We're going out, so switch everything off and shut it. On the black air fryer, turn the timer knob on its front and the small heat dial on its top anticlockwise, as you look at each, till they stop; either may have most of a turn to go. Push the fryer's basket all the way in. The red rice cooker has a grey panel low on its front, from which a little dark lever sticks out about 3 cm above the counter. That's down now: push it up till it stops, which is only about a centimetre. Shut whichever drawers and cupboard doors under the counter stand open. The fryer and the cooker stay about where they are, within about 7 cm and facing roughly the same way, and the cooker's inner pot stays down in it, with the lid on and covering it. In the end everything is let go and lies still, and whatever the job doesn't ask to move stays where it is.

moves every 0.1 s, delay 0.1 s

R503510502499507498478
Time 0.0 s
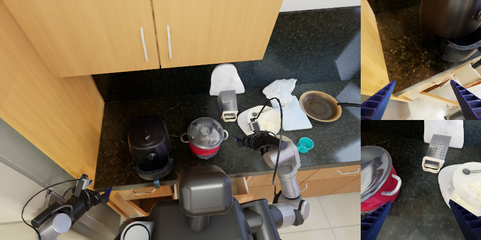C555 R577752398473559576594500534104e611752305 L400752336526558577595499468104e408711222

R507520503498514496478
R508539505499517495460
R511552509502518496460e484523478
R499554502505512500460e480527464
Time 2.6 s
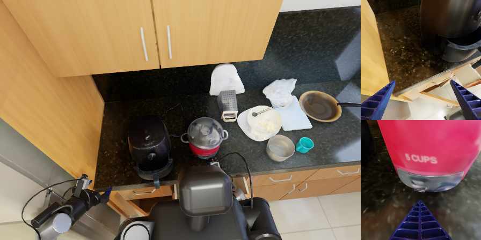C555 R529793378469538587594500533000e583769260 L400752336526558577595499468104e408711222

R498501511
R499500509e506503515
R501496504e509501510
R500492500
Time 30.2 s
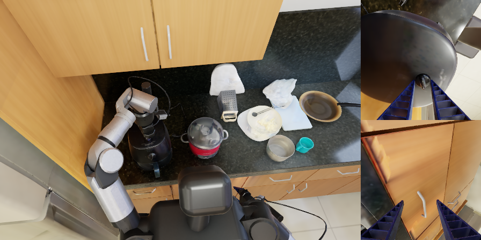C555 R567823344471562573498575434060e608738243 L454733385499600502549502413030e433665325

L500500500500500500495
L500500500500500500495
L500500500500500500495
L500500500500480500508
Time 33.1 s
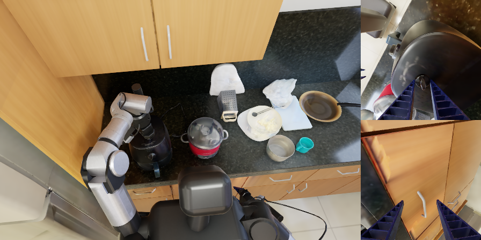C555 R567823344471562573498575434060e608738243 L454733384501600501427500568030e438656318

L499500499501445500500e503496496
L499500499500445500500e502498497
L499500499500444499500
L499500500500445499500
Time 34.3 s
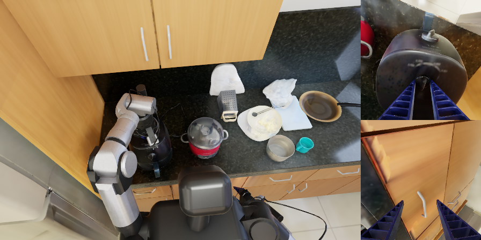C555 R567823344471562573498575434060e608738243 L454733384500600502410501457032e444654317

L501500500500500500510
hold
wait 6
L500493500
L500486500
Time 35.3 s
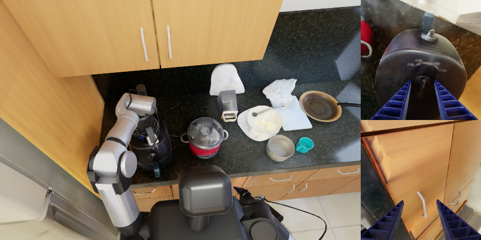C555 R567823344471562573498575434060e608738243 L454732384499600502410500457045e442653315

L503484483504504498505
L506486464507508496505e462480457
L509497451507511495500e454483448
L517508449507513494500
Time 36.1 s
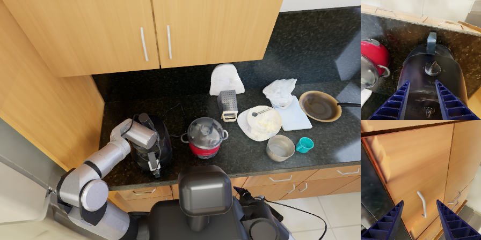C555 R567823344471562573498575434060e608738243 L465738364509598518404513476049e430646295

L512523496
L507515497e512497502
L503506499e510497499
L499502499
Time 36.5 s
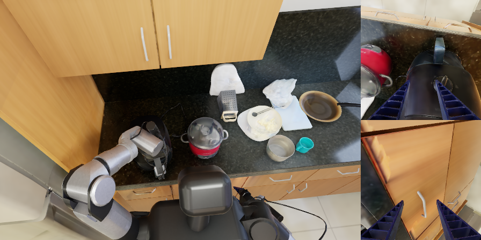C555 R567823344471562573498575434060e608738243 L469745363510598518404514477049e433646297

hold
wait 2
L500500502
L501500503
L500501508
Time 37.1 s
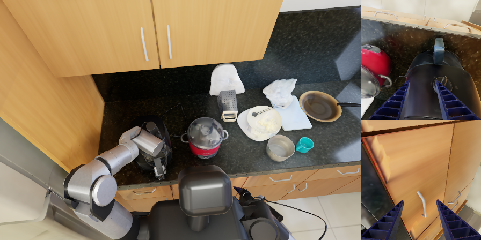C555 R567823344471562573498575434060e608738243 L469745363510598518404514477049e434646297

L499502512
L494500508
L491497502
L489497501
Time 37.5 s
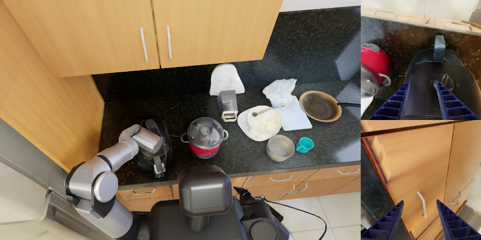C555 R567823344471562573498575434060e608738243 L468745365510598517404514477049e434646299

L489499501
L488500501
L488500502
L491502502
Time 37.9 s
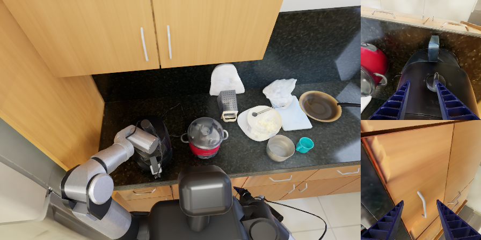C555 R567823344471562573498575434060e608738243 L464745365510598517404514477049e431647298

L491505501
L492508501
L497509497
L499506498
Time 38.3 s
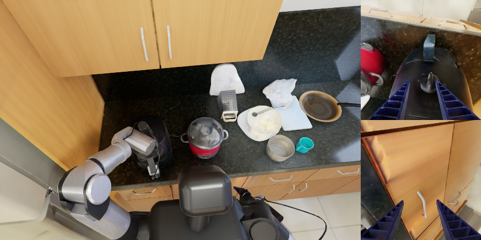C555 R567823344471562573498575434060e608738243 L462747365510598518404514478049e430647297

L500506498
L502507499
L502507499
L503506499
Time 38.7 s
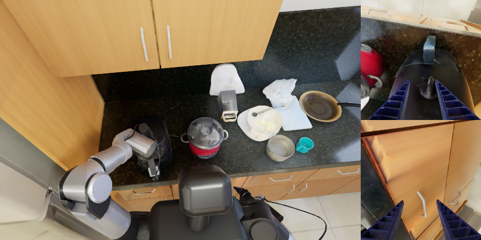C555 R567823344471562573498575434060e608738243 L462750364510598518404514477049e430647298

L504504500
L504504500
L504503500
L504503500
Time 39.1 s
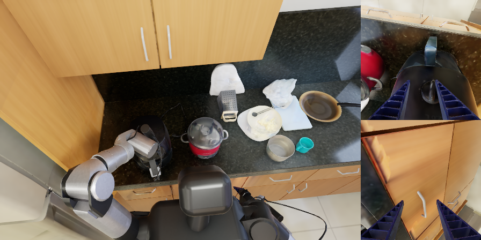C555 R567823344471562573498575434060e608738243 L463751365510598518404514477049e432647299

L503502500
L502501500
L501499498
L500499497
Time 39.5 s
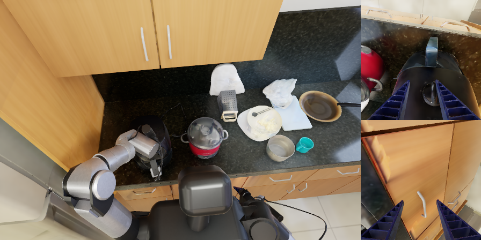C555 R567823344471562573498575434060e608738243 L464752364510598518404514477050e432647300

L500498497
L499498497
L499498497
L498499496
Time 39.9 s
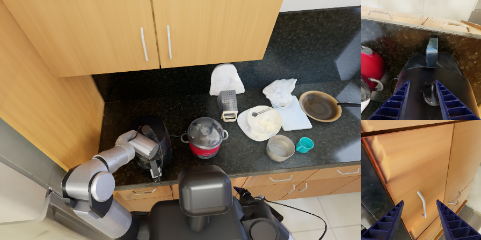C555 R567823344471562573498575434060e608738243 L464751364510598518404514478050e432647299

L498499496
L498499496
L498499497
L498499497
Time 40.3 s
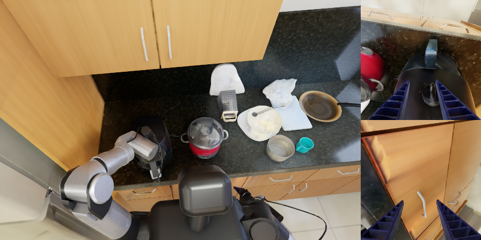C555 R567823344471562573498575434060e608738243 L464751362510598518404514478050e431647297

L498499497
L498499498
hold
Le503498497
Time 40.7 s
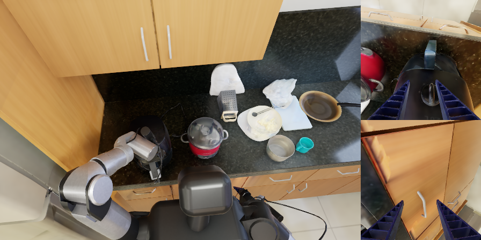C555 R567823344471562573498575434060e608738243 L464750361510598518404514478050e431646297

Le503498498
hold
hold
hold
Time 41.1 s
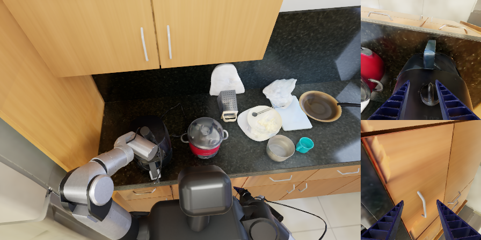C555 R567823344471562573498575434060e608738243 L463750361510598518404514477050e432646297

hold
L500501502
L500501504
L500501505
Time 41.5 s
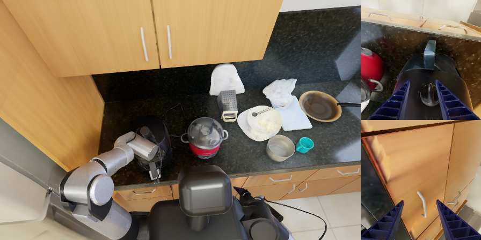C555 R567823344471562573498575434060e608738243 L463751362510598517404514477050e432646297

L500500505
L500500505
L500500504
L500501504
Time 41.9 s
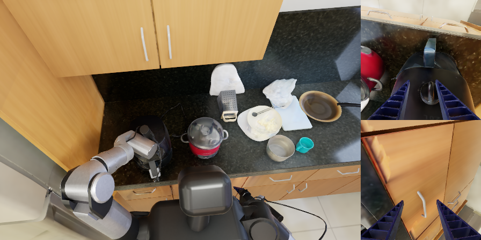C555 R567823344471562573498575434060e608738243 L463751363510598518404514477050e432647298

L501501504
L502501502
L503501501
L503501501
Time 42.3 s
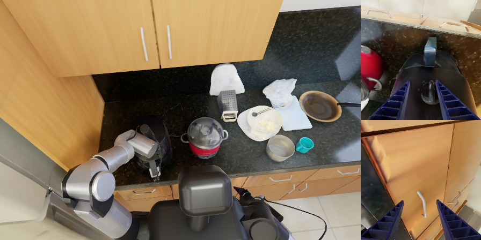C555 R567823344471562573498575434060e608738243 L463751364510598518404514477050e432647299

L503501501
L504501501
L504501501
L504500501
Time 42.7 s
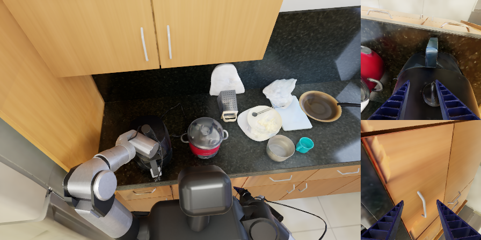C555 R567823344471562573498575434060e608738243 L464752364510598517404514477050e433647300

L503500501
L502500501
L502500501
L502499501
L502499501
L501499501
L501500501
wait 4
L502499501
L503499501
L504499501
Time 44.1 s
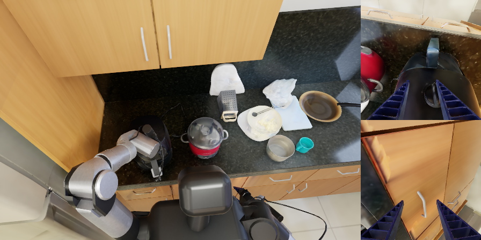C555 R567823344471562573498575434060e608738243 L465752364510598517404513477051e434647300

L504499502
L502499502
L501499502
L500499502
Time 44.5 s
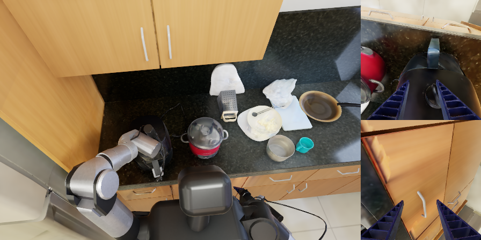C555 R567823344471562573498575434060e608738243 L466752364510598517404514477051e434647300

L500499502
L500499502
L500499502
L500499502
L500499502
L500499502
L500499502
L500499502
L500499502
L500499502
L499499500
L498499499
L497499498
L496499498
L496500498
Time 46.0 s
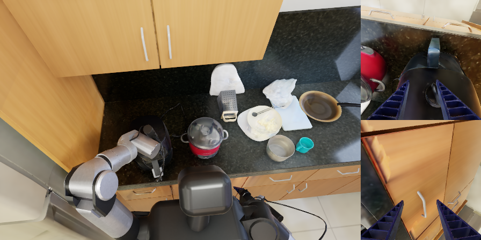C555 R567823344471562573498575434060e608738243 L466752364510598518404514477051e434646300

L496500496
L496500495
L495501494
L495502493
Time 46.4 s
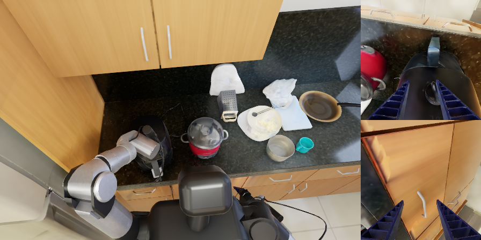C555 R567823344471562573498575434060e608738243 L466751364511598519404515478051e433646299

L495501493
L496501493
L495502493
L495502493
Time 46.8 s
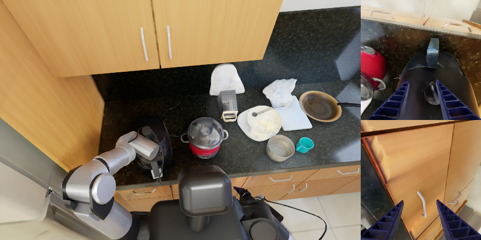C555 R567823344471562573498575434060e608738243 L465750363511598519404515478051e433646297

L495502494
L496502494
L496502495
L496502495
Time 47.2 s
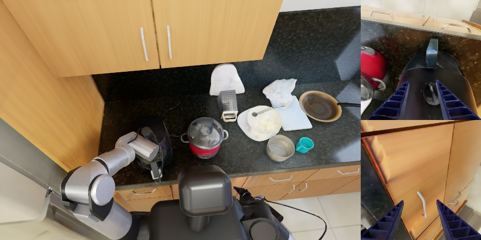C555 R567823344471562573498575434060e608738243 L465750362511598519404515478051e433646297

L496503496
L496503496
L497502497
L498501498
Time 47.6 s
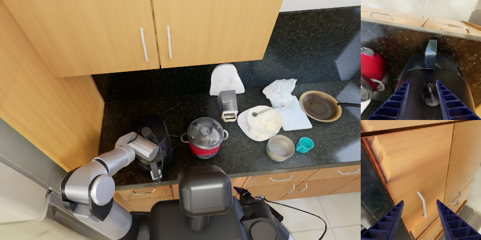C555 R567823344471562573498575434060e608738243 L464750361510598518404514478051e433646297

hold
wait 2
L503496501
L507491503
L509488505
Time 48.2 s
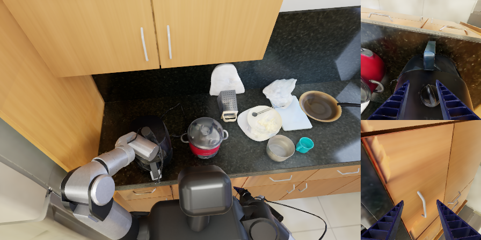C555 R567823344471562573498575434060e608738243 L465750361510598517404514477051e433646297

L509487505
L509487505
L510487506
L506493507
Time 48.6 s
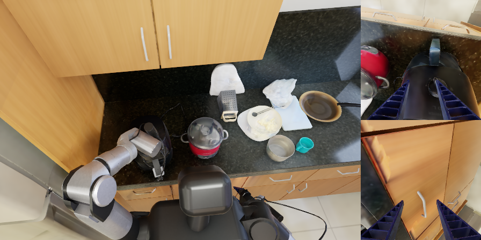C555 R567823344471562573498575434060e608738243 L468745363510598517404514477051e434645297

L502498508
L500500507
L500500506
L500500505
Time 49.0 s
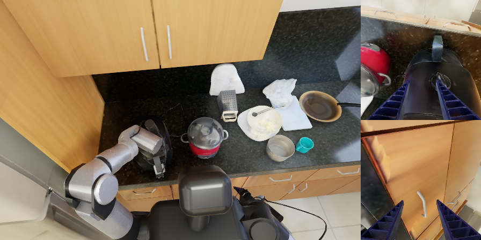C555 R567823344471562573498575434060e608738243 L468745365510598517404514477051e435646298

L500500505
L499499503
L498499501
L498499500
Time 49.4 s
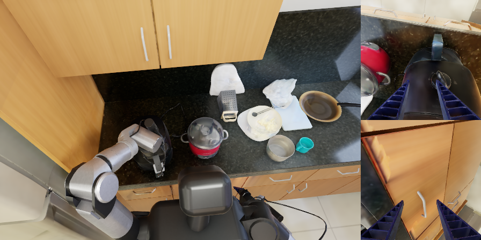C555 R567823344471562573498575434060e608738243 L468745366510598517404514477051e435646299

L497499500
L497499500
L497499500
L498499499
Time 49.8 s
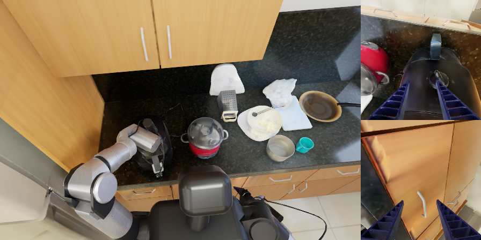C555 R567823344471562573498575434060e608738243 L466744366510598518404514477051e434646298

L497500499
L497501499
L496501499
L497500500
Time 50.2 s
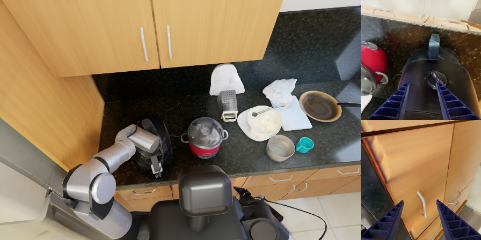C555 R567823344471562573498575434060e608738243 L466745366510598518404514477050e433646298

L496500500
L497501500
L498501499
hold
